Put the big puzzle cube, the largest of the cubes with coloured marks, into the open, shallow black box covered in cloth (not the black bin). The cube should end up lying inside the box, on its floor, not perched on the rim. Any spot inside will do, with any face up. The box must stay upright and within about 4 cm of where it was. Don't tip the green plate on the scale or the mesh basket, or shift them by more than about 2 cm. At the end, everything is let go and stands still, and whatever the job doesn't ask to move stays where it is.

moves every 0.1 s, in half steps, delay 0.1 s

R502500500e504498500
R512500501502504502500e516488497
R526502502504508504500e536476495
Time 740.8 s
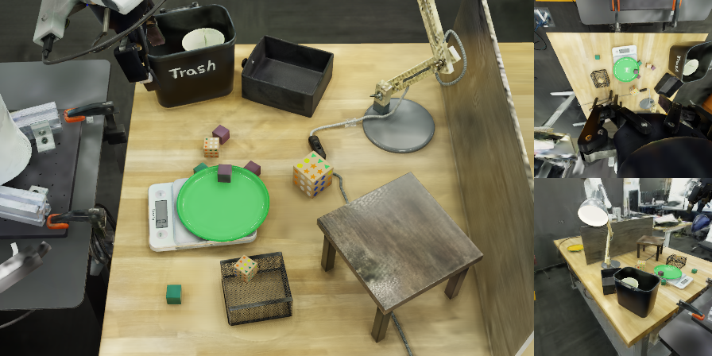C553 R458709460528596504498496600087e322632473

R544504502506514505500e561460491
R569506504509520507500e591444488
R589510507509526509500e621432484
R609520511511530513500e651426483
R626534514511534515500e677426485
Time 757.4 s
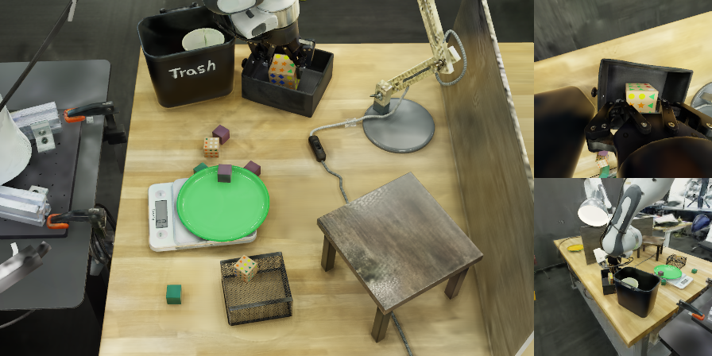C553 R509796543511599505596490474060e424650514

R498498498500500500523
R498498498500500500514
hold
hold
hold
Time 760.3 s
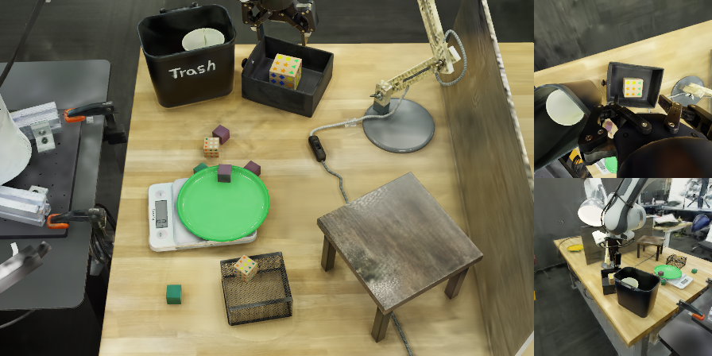C553 R507773543512599505596490474087e413636508

R506500503
R504502502
R504504502
R502506500
R502506500
R502504500
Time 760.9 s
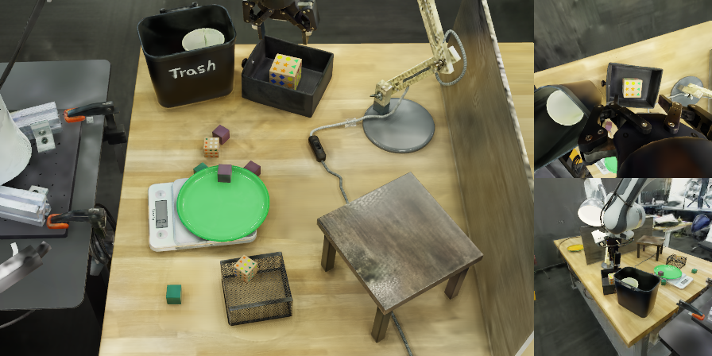C553 R508772543512599505596490474087e413636508

R502504500
hold
hold
hold
hold
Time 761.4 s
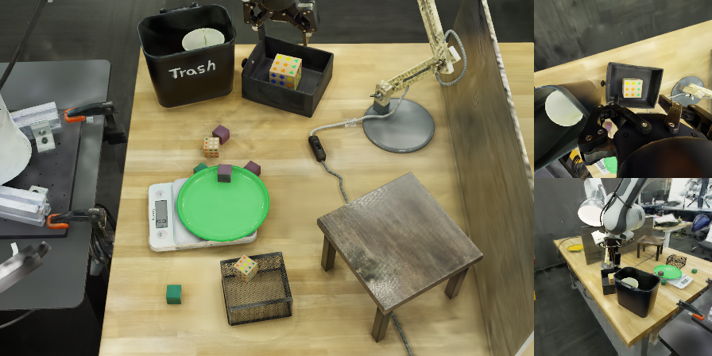C553 R508773543512599505596490474087e413637509

hold
hold
hold
hold
hold
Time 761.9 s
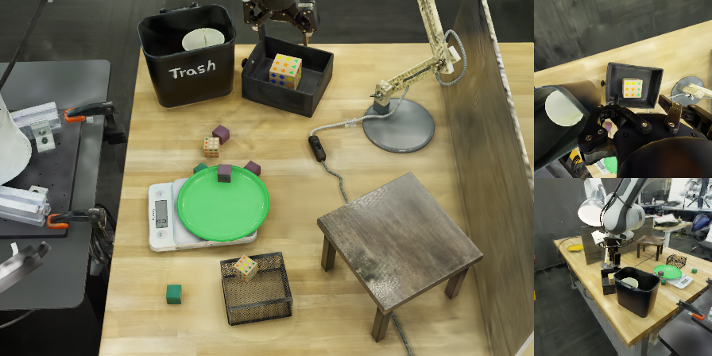C553 R508773543512599505596490474087e413637509

done
